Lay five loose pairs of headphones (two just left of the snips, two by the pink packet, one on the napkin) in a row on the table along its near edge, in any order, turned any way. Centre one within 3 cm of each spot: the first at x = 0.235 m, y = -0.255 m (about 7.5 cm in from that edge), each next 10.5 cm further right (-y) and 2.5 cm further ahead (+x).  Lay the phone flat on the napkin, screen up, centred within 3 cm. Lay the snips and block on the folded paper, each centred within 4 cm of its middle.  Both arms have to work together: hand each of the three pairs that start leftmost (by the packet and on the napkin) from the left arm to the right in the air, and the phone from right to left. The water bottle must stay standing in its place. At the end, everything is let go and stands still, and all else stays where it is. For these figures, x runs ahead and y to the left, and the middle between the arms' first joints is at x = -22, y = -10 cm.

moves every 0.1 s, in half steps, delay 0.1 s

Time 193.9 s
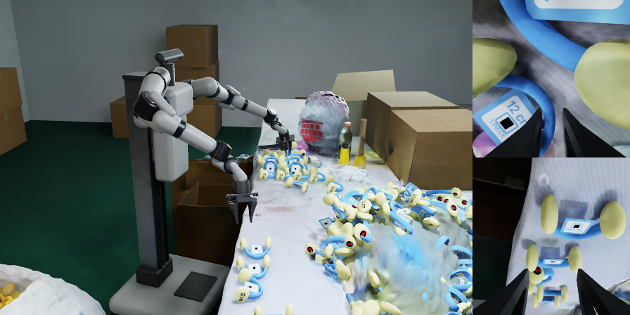C520 R506677573508592461598500519043e427581598 L574702819525595516404522519017e486613789

L498500501500500500494
L498502501500500500495
L499502498500500500495
L499502498500500500495
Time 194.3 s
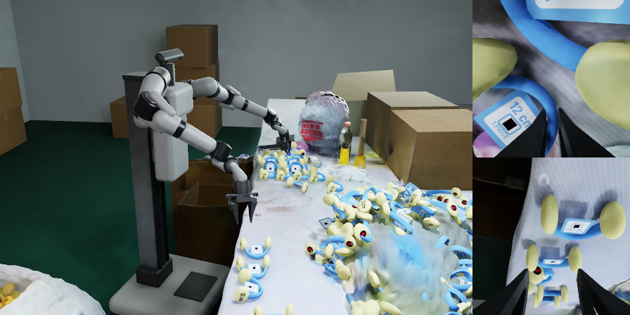C520 R506677573508592461598500519043e427581598 L574702819525595516404522519009e486613789

L500500500500500500495
L500500500500500500495
L500500500500500500495
L500500500500500500495
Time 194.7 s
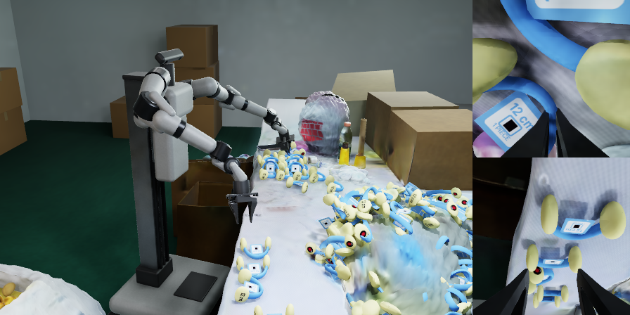C520 R506677573508592461598500519043e427581598 L574702819525595516404522519005e486613789

hold
L502476506500500500507
L504450511
L501416502
L502392482
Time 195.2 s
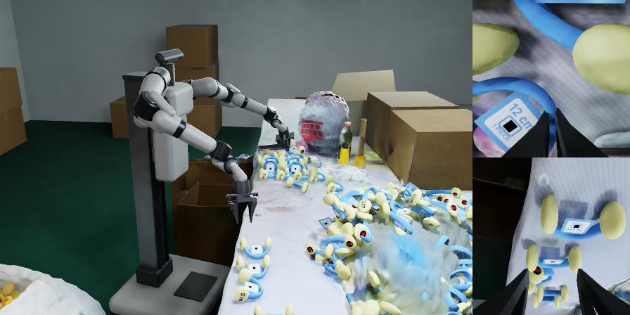C520 R506677573508592461598500519043e427581598 L574697820524596516404522517005e485608790

L500380472
L497376480
L497398480
L497422482
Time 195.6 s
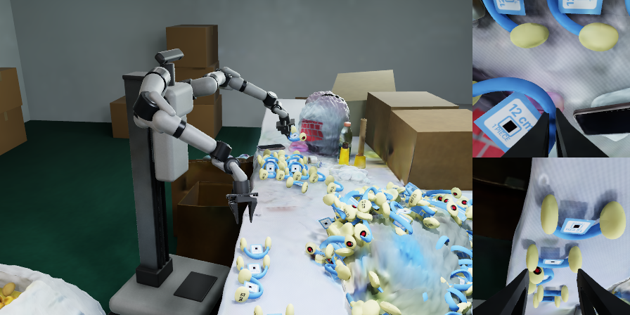C520 R506677573508592461598500519043e427581598 L574676815525595516404523518005e482589794

L496462489
L495490493
L496504495
L495506493
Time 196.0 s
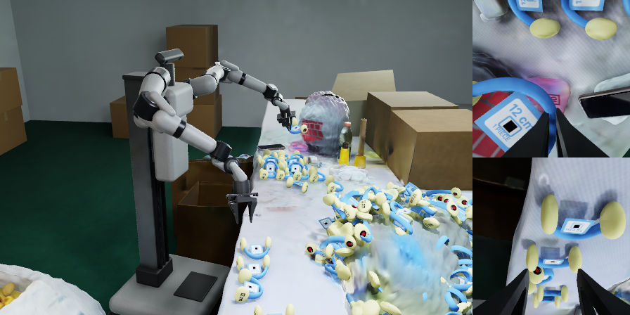C520 R506677573508592461598500519043e427581598 L574667814527595516405524518005e480582794

L495506493
L496504495
hold
hold
hold
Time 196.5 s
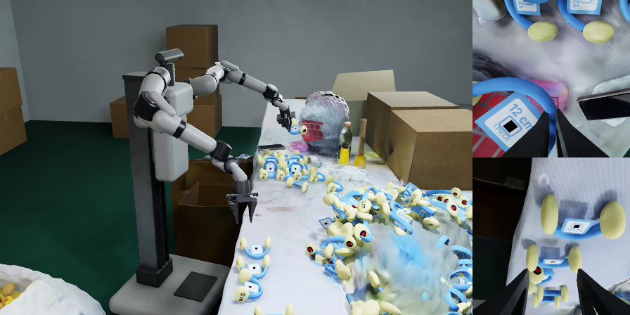C520 R506677573508592461598500519043e427581598 L574667813526595516404523518005e480583794

L501508478499506503500e502504499
L503526422494524507500e506514498
L503544341487548511500e514528493
L501548250480574514500e526540484
L493528189481596511500e539546473
